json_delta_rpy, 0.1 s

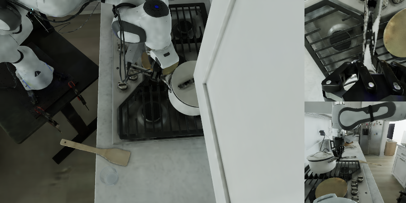R 621 289 165, 2 1 -100, -42 91 0, 26. Camera 961 -126 983, -31 34 -89, 75 66 -1

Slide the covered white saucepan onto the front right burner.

{"arm": {"position": {"x": -5.3, "y": -19.6, "z": 0.3}, "rotation": {"roll": 0.0, "pitch": 0.0, "yaw": 1.4}, "grip": 0.00}}
